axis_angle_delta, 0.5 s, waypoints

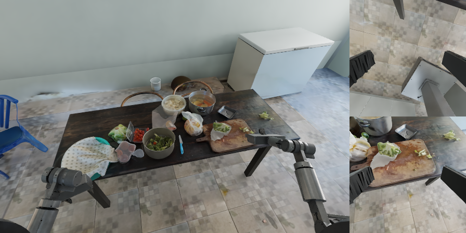R 711 -500 265, 73 1 -68, 1 -100 -1, 96. L 372 479 203, 9 4 -99, 45 -89 0, 96. Base. Camera 61 -1 1090, 71 0 -71, 0 -100 0

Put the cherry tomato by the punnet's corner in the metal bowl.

right position: 0.0 0.0 0.0
left position: 0.0 0.0 0.0; rotation: 0.26 -0.54 -0.80 0.1
base: 2.4 -0.2 -1.1
